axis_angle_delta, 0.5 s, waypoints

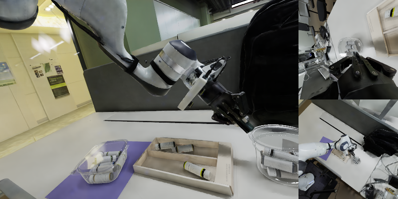R 595 -350 106, -28 -63 -72, 30 66 -69, 2. Camera 154 -334 341, 82 52 -24, 48 -85 -22

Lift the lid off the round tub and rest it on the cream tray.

position: -0.9 14.5 -1.1; rotation: -0.67 0.66 -0.34 1.5; gripper: 0.0
